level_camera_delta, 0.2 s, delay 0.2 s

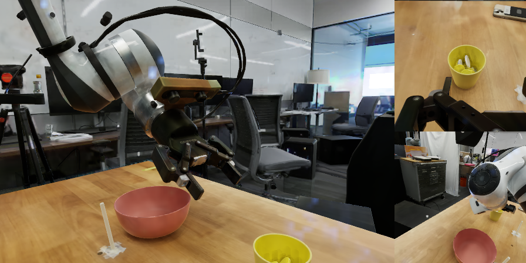R 36 145 373, 57 57 -60, -73 0 -69, 88. Camera 296, 0 14 99, 100 2 0

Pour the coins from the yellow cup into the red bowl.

R527544487501497500500
